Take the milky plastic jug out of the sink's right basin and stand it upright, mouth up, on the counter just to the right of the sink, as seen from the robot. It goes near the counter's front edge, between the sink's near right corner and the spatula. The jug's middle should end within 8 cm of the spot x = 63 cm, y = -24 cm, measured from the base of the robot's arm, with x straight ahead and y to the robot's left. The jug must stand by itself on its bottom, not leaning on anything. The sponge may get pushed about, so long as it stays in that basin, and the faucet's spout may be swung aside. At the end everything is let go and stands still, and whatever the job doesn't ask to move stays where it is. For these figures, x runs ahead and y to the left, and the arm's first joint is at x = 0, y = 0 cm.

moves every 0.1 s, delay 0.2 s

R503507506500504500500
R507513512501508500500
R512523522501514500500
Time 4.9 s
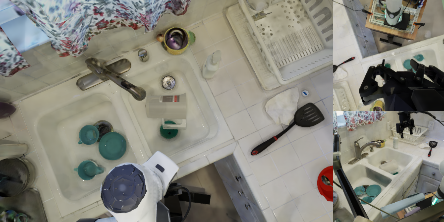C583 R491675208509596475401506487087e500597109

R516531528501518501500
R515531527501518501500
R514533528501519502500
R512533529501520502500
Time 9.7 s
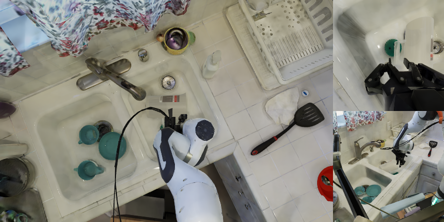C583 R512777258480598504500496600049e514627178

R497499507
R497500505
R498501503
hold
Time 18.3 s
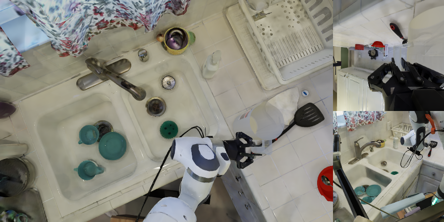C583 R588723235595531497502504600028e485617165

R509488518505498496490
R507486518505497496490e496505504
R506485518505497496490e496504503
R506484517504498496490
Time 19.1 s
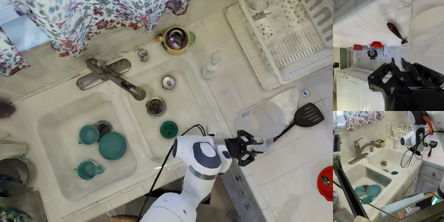C583 R590722239596529499501501600028e485619167

R500498501
hold
R499501498
hold
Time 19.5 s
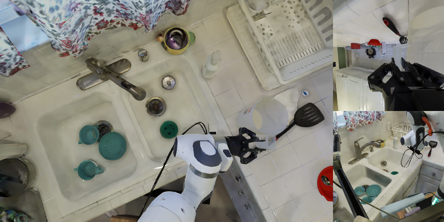C583 R591721240596527500500500600028e484620168

hold
hold
hold
hold
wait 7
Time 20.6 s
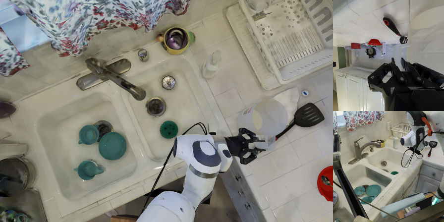C583 R591721240596527500500500600028e483620168

R499502500
R500505500
R500506500
R500508500
R500510501
R500510501
R501512502
R501514502
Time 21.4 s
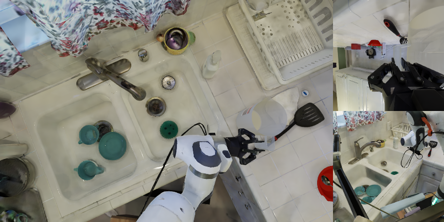C583 R590722239596528500500500600028e483620168

R501513502
R502514502e491515512
R502515502e491516512
R503513502
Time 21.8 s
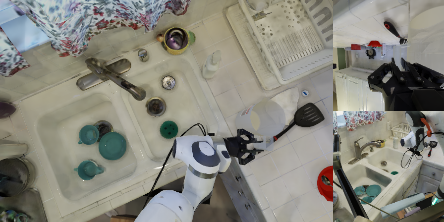C583 R590725239596528501499500600028e482621169

R503512502
R503512502
R503511503
R502513503
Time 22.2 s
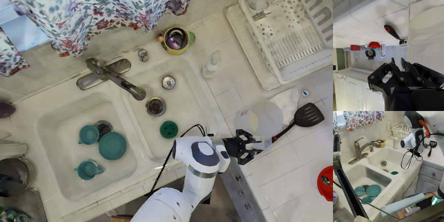C583 R590726239596528502498500600028e481623170

R502516503e488520513
R500500500500500500490
hold
hold
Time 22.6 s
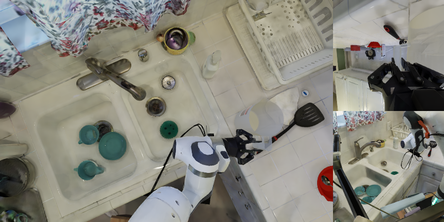C583 R590727240596527502498499600028e480623171

hold
R501502499
R501502499e506499502
R501502500500501499516
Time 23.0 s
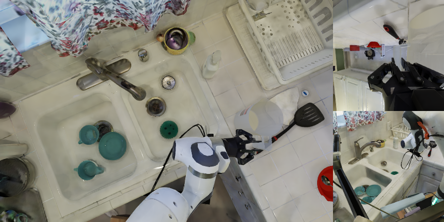C583 R590726239596527503498499600028e479624170

R501502500500501499516e497505503
R501502500500501499516e497505503
R501501500500501499508
hold
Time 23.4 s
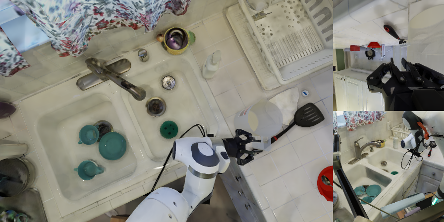C583 R590727239596528502498499600044e479624170

R500500502
R500499502
hold
hold
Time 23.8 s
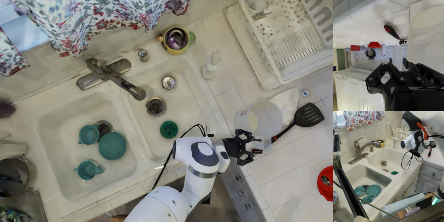C583 R590727239596527502498499600043e478625171

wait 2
R491498499
R482496499
R468492499
R457489498
R460491495
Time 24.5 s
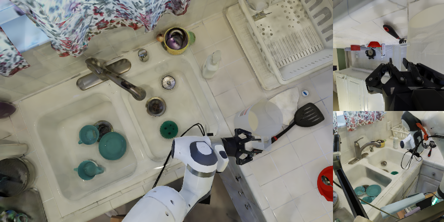C583 R586725241597525502499498600043e476624169

R458482492498500503531
R457474490498500504531
R462458489498501505540e514458454
R468447489499500506531e525452448
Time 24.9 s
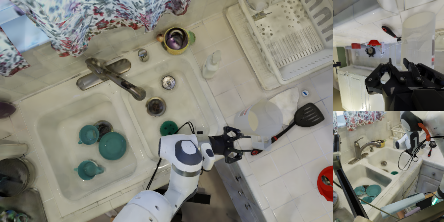C583 R576721242597522502498498600056e473621164

R480460488499500506522
R490480486498500507512
R497497486498500506500
R500503488498500504500
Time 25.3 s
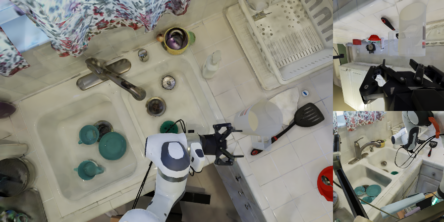C583 R568706242597523502498497600088e475614155

R500503491498499503500
R499502494
R499500496
R499499498
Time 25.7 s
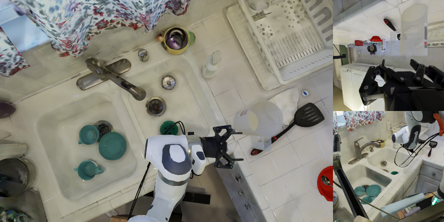C583 R568707239597526501499499600087e477611153

hold
hold
hold
hold
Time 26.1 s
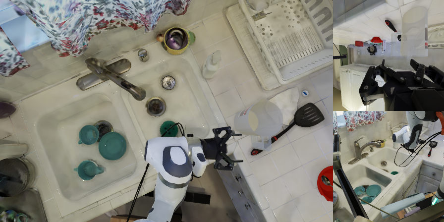C583 R567707239596528502498499600087e479610152

hold
hold
hold
hold
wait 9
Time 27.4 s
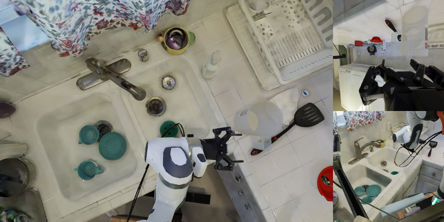C583 R568707239596527502498500600087e479610151

done
